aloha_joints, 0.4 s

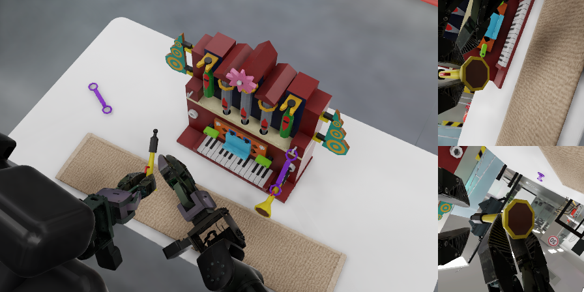R joints -34 -45 79 -101 79 14 -27, 410 59 178, 44 89 11, -52 15 84, 32. L joints -44 43 -103 -133 -123 29 -96, 358 79 150, 86 4 -51, -21 94 -28, 15. Camera 5 -327 1204, 42 25 -87, 51 -86 0
[-0.771, 0.759, -1.804, -2.315, -2.139, 0.510, -1.680, 0.16, -0.587, -0.788, 1.377, -1.763, 1.386, 0.248, -0.473, 0.33]

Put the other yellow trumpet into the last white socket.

[-0.768, 0.760, -1.801, -2.319, -2.143, 0.509, -1.682, 0.00, -0.606, -0.733, 1.378, -1.731, 1.384, 0.231, -0.448, 0.34]
